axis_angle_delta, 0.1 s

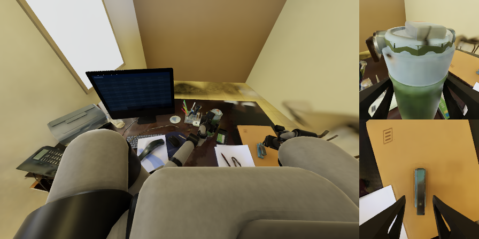R 394 -524 106, 39 -18 -90, -42 -91 0, 47. L 545 -185 184, 70 -70 -11, -71 -71 0, 74. Base. Camera 62 60 683, 70 -1 -72, -1 -100 1

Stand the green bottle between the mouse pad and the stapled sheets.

right rotation: 0.40 -0.52 0.76 0.1; gripper: 4.8
left position: 0.1 -0.1 0.3; rotation: -0.92 -0.36 -0.11 0.2; gripper: 5.0
base: 0.0 0.0 0.0
